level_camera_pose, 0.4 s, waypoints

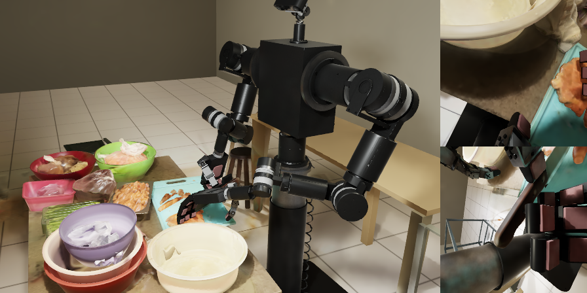R 3 832 1671, -43 62 -66, 53 76 37, 0, tips -18 94 159, -26 127 155, -16 94 83, -13 113 60. L -10 860 1484, 20 61 77, 86 -48 16, 117, tips -35 -91 164, 58 -215 209, 53 -241 183, 46 -262 153. Base. Camera 926, 0 34 94, 100 0 0
R501708668457562434553576537000t500500500i500500500m500500500r500500500 L498715621520561577586452516117t500500500i500500500m500500500r500500500 B500500500

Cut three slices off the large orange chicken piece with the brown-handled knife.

R496708684472562427545576547000i499500500r501500500 Li499500500r501500500
